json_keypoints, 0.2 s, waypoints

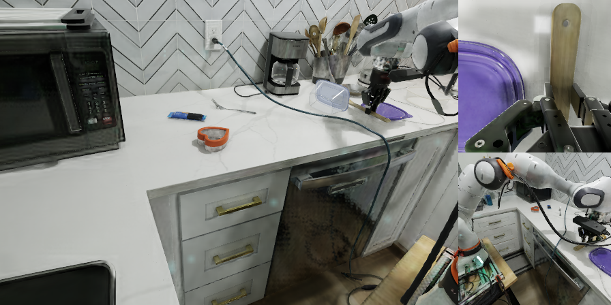R 521 -515 36, -3 0 -100, 23 97 -1, 25. Camera 65 593 466, 65 -55 -53, -62 -78 5
{"arm": {"points": [524.7, -514.9, 155.9, 516.0, -537.1, 36.2, 526.0, -493.7, 35.7]}}

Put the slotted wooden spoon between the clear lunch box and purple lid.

{"arm": {"points": [526.3, -513.1, 145.1, 524.3, -522.6, 25.1, 528.1, -502.9, 25.1]}}
